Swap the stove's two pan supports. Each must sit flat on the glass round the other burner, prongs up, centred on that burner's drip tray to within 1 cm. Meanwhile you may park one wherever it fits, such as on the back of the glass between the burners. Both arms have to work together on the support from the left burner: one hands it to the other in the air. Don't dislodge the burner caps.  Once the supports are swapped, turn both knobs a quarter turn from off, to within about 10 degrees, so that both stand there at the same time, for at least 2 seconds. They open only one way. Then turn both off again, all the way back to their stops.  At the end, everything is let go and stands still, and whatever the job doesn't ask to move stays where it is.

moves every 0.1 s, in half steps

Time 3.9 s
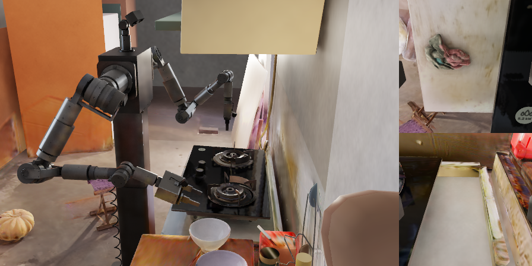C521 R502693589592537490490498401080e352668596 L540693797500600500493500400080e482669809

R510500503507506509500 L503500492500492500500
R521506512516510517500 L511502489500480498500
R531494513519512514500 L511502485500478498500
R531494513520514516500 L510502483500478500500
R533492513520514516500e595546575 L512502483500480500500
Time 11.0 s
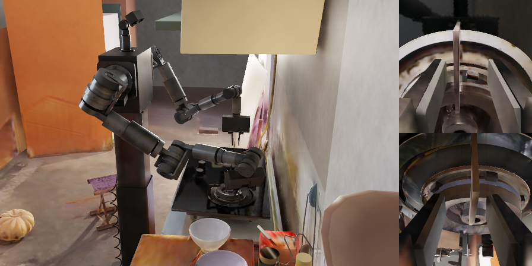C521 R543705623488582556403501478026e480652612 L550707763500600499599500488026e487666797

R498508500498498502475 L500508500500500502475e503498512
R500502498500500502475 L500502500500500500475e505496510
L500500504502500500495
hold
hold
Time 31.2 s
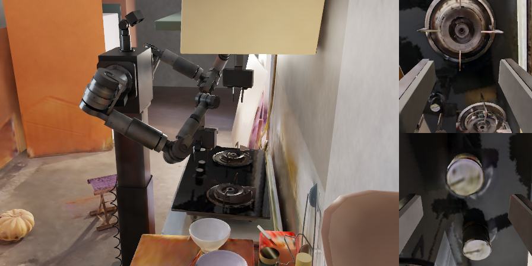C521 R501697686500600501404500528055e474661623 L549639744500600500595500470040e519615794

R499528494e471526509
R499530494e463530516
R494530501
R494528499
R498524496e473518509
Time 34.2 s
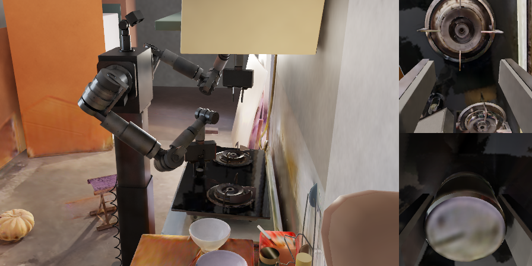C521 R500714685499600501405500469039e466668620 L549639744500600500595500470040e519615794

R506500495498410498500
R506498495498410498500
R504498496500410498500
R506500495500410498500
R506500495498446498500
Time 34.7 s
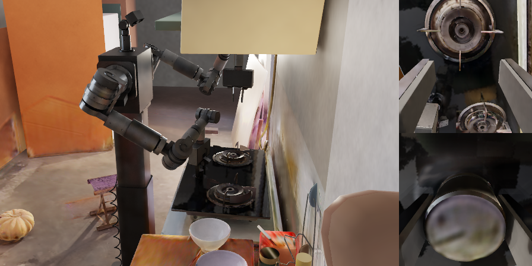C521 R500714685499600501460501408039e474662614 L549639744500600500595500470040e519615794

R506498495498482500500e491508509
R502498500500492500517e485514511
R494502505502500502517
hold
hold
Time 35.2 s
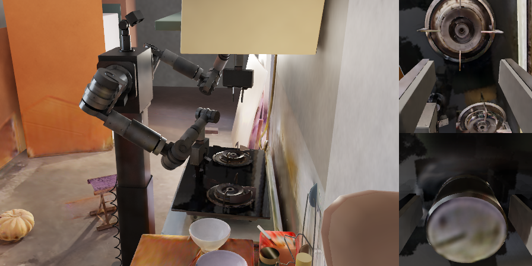C521 R501714685500600500467500406056e474662615 L549639744500600500595500470040e519615794

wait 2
R500456500
R500412500
R504440504
R504484504
hold
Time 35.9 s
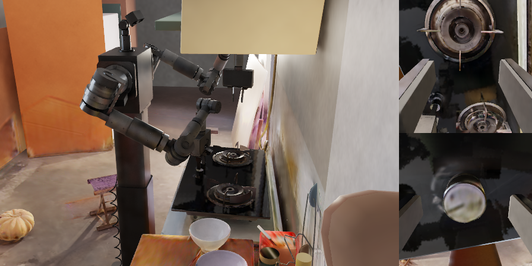C521 R502702684501600501465501406056e477658618 L549639744500600500595500470040e519615794

hold
R503500516e499498514
R515498551502498500500e499492550
R518498589502494500500e494484587
R512498605500490500500e488478606
R501498596500490500500e483478598
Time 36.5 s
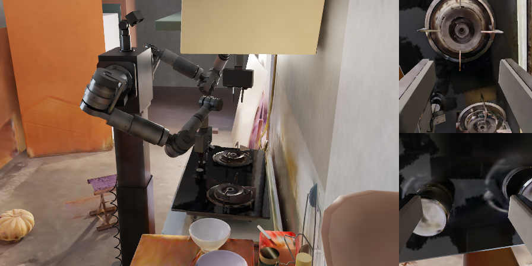C521 R505704701500600500470500405056e475656632 L549639744500600500595500470040e519615794

R492498567500492502500e486484566
R493500529e495492529
R497498508
hold
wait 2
R500508500
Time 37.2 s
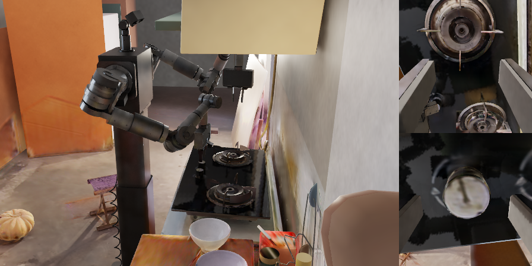C521 R504704708500600501473501404056e474654640 L549639744500600500595500470040e519615794

R500516500
R498516500
R496514498
R496514498
R498512500
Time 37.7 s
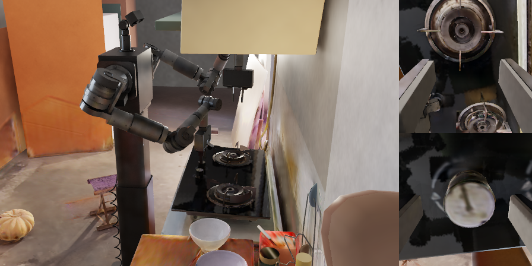C521 R504706708500600501473501404056e473655639 L549639744500600500595500470040e519615794

R498510500
R498510500
R498510500
R500508498
R500508498
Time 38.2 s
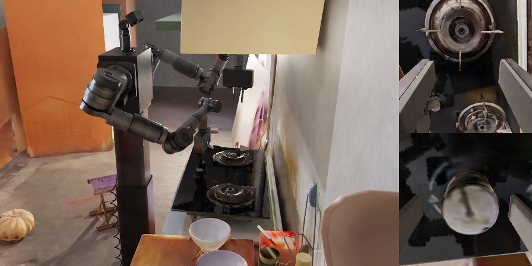C521 R504708708500600501473501404056e472656639 L549639744500600500595500470040e519615794

R498506500
R498506500
R500506500
R500506500
R498506500
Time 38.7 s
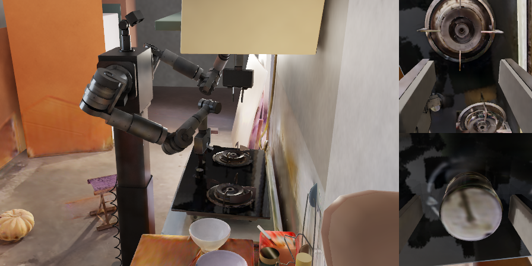C521 R504710708500600501473501404056e472657639 L549639744500600500595500470040e519615794

R498506498
R500506500
R500504500
R498504500500500500495
R500506500500500500495
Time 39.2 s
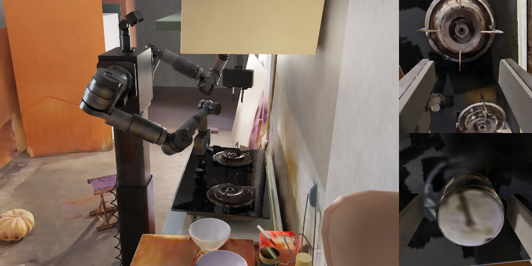C521 R504711708500600501473501404053e471657639 L549639744500600500595500470040e519615794

R500506500500500500495
R500504498500500500495
R500502498500500500495
R500500500500500500495
R500500500500500500495
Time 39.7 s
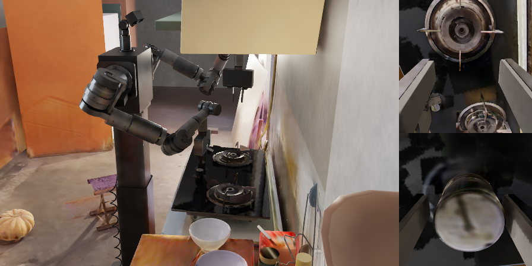C521 R504712708500600501473501404045e471658639 L549639744500600500595500470040e519615794

R500500500500500500495
R498500500500500500495
R500500500500500500495
R500500500500500500495
R500500500500500500495
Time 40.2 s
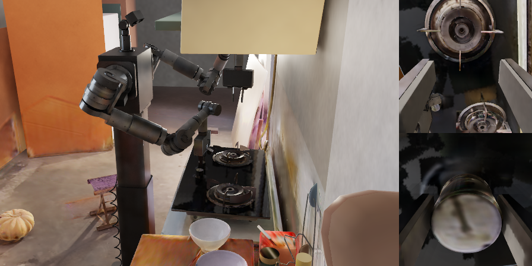C521 R504712708500600501473501404039e471658639 L549639744500600500595500470040e519615794

R500500500500500500495
R500500500500500500495
R500500502500500500495
R500500500500500498495
R500500500500454500507
R500500500500410500500
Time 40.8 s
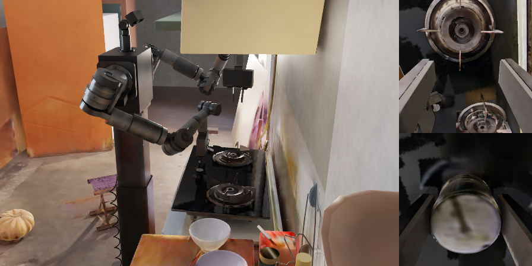C521 R504712708500600501498501400038e472657638 L549639744500600500595500470040e519615794

R504498498500404498500
R506500495498402498500
R506500495498402498500e508494497
R504498498500402498500e500500500
R496500502502402500500
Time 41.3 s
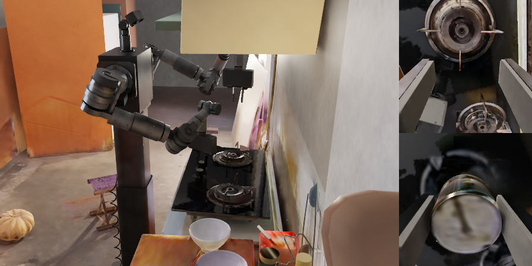C521 R503712709500600501583500444038e476654636 L549639744500600500595500470040e519615794

R502500498500402500500
R506500495498448500500
R506500495498492498500e492506505
Re486512505
hold
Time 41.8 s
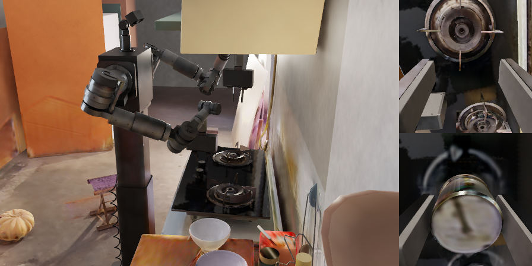C521 R503712709500600501597500475038e477653635 L549639744500600500595500470040e519615794

hold
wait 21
R500500500500544500500
R500500500500586500500
R498500502502594500500
R496500502502594502500e460528524
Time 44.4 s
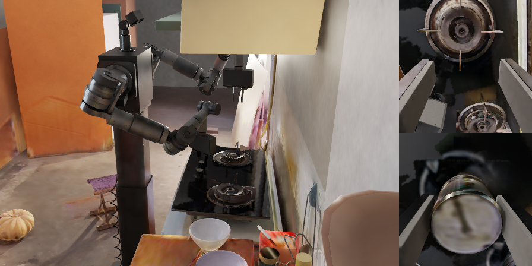C521 R504712708501600501564500423038e473656637 L549639744500600500595500470040e519615794

R494502503500592502500e460524526
R492504503500592502500
R494500503502592502500
R496500502502594500500
R496500504500562500500
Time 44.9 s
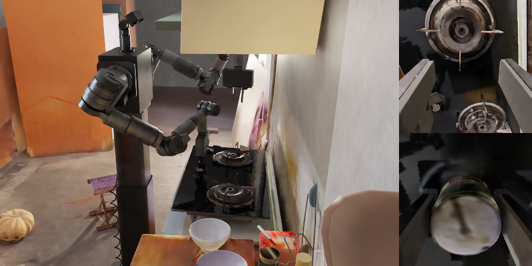C521 R504712708501600500481500402038e465661643 L549639744500600500595500470040e519615794

R494502505500526502500e504498498
R498500502502520502500e511496491
R504500498500518500500
R502500498500518500500
R500500500500500500500
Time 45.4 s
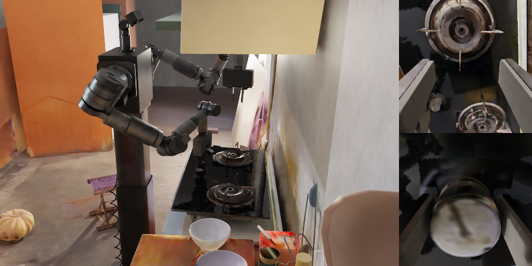C521 R504713707500600500465500406039e465661643 L549639744500600500595500470040e519615794

R500500500500500500500
R502498500500506500500
hold
R500500500500500500517
R500502500500500500517
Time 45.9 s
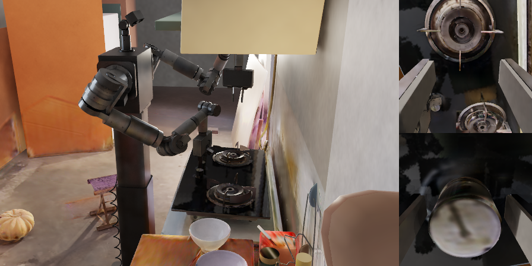C521 R504713707500600500464500407053e465660643 L549639744500600500595500470040e519615794

R500500500500500500505
hold
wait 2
R500456500
R500412500
R504440504
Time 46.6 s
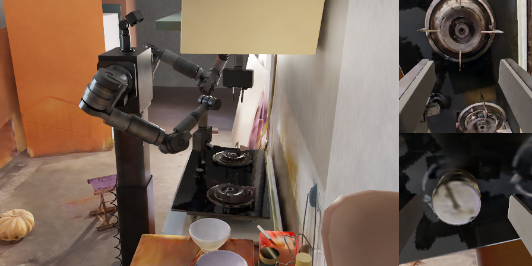C521 R504703706500600499463499407055e467658644 L549639744500600500595500470040e519615794

R504484504
hold
hold
hold
R499500488e499506490
R496500456502496500500e500520462
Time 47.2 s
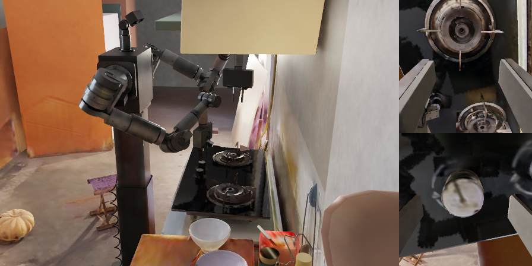C521 R504701706500600501464501407055e468658642 L549639744500600500595500470040e519615794

R489500423502490500500e498534434
R485504401500490500500e494540418
R483506405498492500500e491536425
R488508433498494498500e491524447
R495506472e496510476
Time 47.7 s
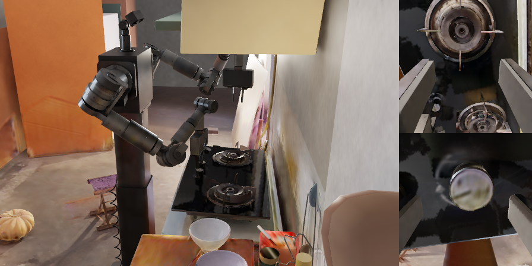C521 R500702686501600500472500404055e467666626 L549639744500600500595500470040e519615794

R499502492
hold
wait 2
R500508500
R500516500
R500518498
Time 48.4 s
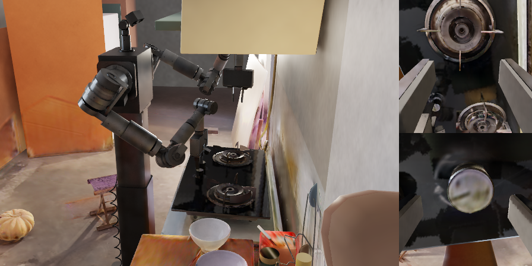C521 R500703686501600501472501404055e466667625 L549639744500600500595500470040e519615794

R500516498
R500514498e507498487
R500512500e509496487
R500514496
R502510498
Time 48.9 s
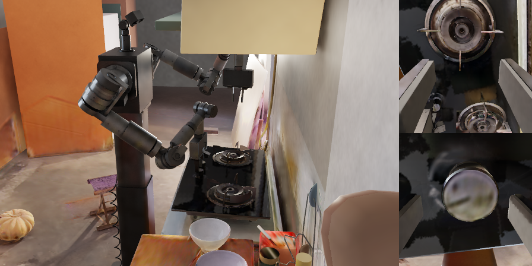C521 R500707686501600501472501404055e466667623 L549639744500600500595500470040e519615794

R500510498
R500508498
R500508500
R500508500
R500506498e509496491
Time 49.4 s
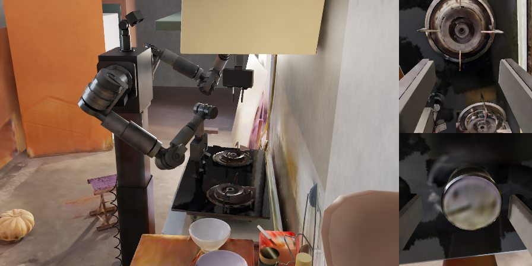C521 R500709686501600501472501404055e466667623 L549639744500600500595500470040e519615794

R500506500e511494489
R502506498
R502504498
R500506498
R500506498
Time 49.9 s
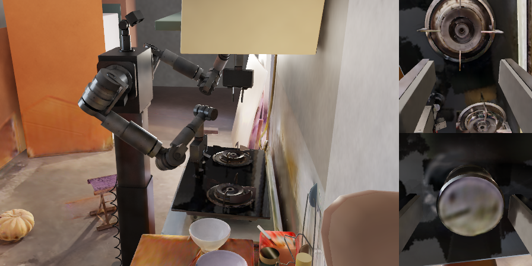C521 R500711686501600501472501404055e467667621 L549639744500600500595500470040e519615794

R500506500
R502506500500500500495
R500504500500500500495
R500504500500500500495
R500504500500500500495e509496493
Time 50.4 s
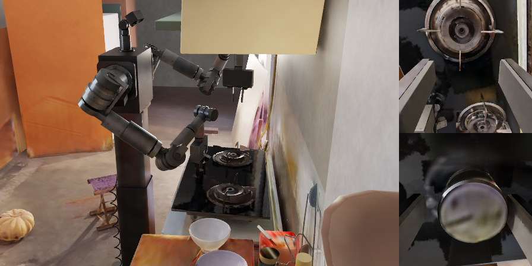C521 R500712686501600501473501404050e467667621 L549639744500600500595500470040e519615794

R500502498500500500495e509494493
R502502496498500500495
R502500500500500500495
R500500500500500500495
R500500498500500500495
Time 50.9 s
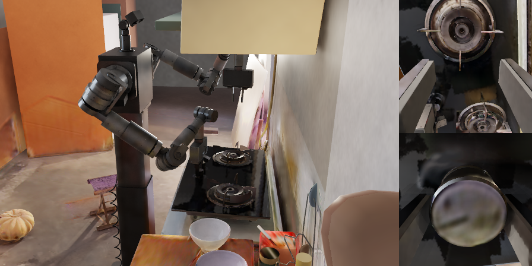C521 R500713685500600500473500404042e467667620 L549639744500600500595500470040e519615794

R500500500500500500495
R500500500500500500495
R500500500500500500495
R500500500500500500495
R500500502500500500495
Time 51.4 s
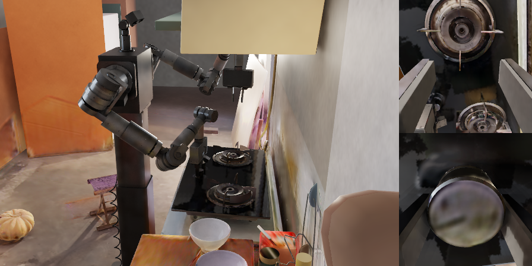C521 R499713685500600500473500404039e467668620 L549639744500600500595500470040e519615794

R500500500500500500495
R500500500500544500507
R500500500500588500500
R496502502502594502500
R496500504502594502500
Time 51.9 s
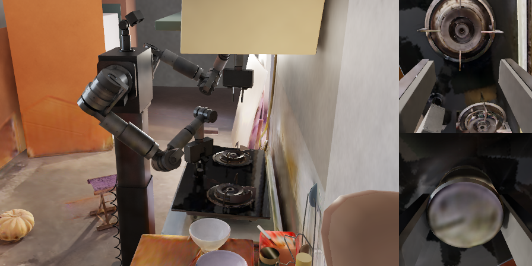C521 R500713686500600501422501438039e461670625 L549639744500600500595500470040e519615794

R494500505500594502500
R494500505500594500500
R494502505502594500500e470510527
R492502505502594502500e474508525
R496500500500560502500
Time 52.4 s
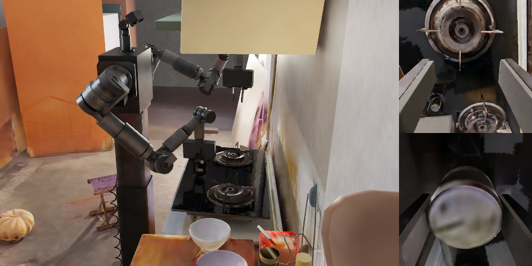C521 R501713685501600500402501522039e453673633 L549639744500600500595500470040e519615794

R496500502502528502500
R500500500500500500500
R500500500500500500500
R502500498500508500500
hold
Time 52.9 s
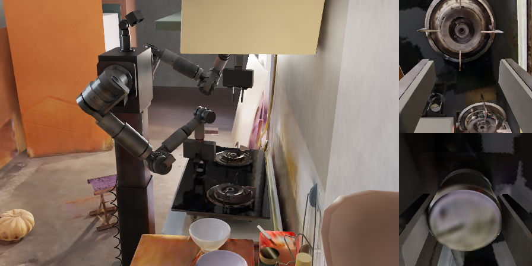C521 R501713685500600500404500530039e452673634 L549639744500600500595500470040e519615794

R500500500500500500517
R500500500500500500517
R500500500500500500505
hold
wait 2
R500454500
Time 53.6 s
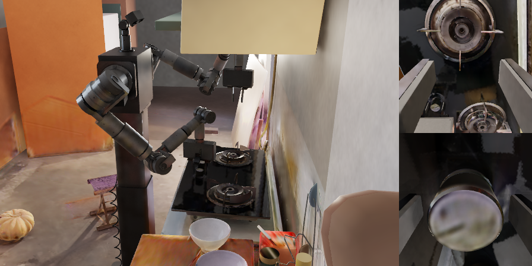C521 R500712684499600500405500530055e453672634 L549639744500600500595500470040e519615794

R500410500
R507394505
R507392505
R504436504e538470502
R504482504e519490492
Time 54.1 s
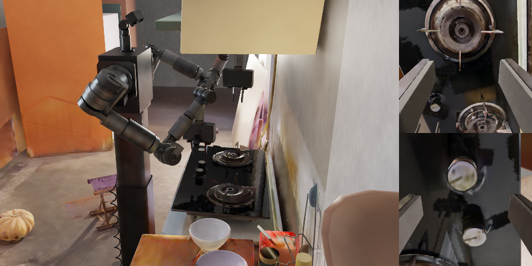C521 R500690685500600501405500530055e462665638 L549639744500600500595500470040e519615794

R506498497
hold
hold
hold
hold
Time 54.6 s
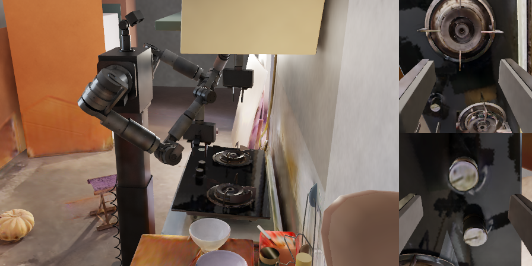C521 R500689685500600501405500530055e463665638 L549639744500600500595500470040e519615794

hold
hold
hold
hold
hold
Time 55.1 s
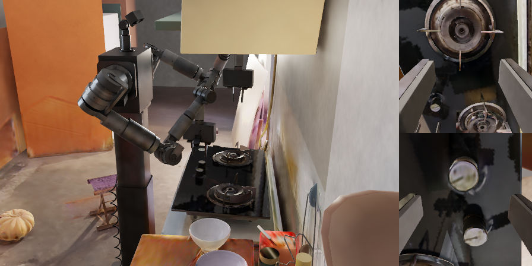C521 R500689685501600501405500530055e463665638 L549639744500600500595500470040e519615794

hold
hold
hold
hold
hold
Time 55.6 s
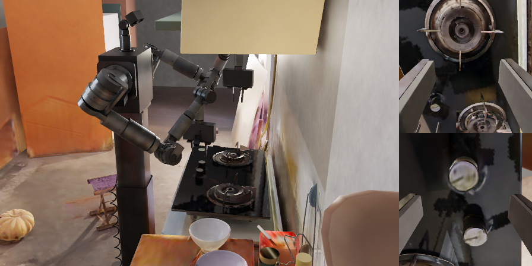C521 R500689685501600501405500530055e463665638 L549639744500600500595500470040e519615794

done
